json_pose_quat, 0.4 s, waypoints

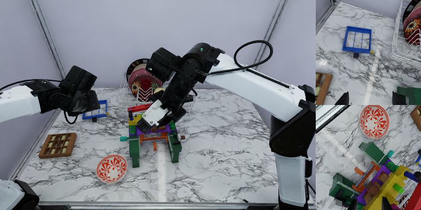R 194 8 259, 4 39 -92, 61 72 33, 29. L 326 270 222, 74 9 -67, 27 -95 17, 54. Camera -186 11 652, 77 -1 -64, 0 -100 2
{"right": {"position": [0.194, 0.008, 0.259], "rotation": [0.044, -0.322, -0.925, -0.196], "gripper": 0.029}, "left": {"position": [0.326, 0.270, 0.222], "rotation": [0.022, 0.898, 0.162, 0.409], "gripper": 0.054}}

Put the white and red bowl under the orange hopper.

{"right": {"position": [0.184, 0.028, 0.222], "rotation": [-0.021, -0.233, -0.957, -0.174]}, "left": {"position": [0.319, 0.320, 0.165], "rotation": [-0.031, 0.947, 0.104, 0.304], "gripper": 0.055}}
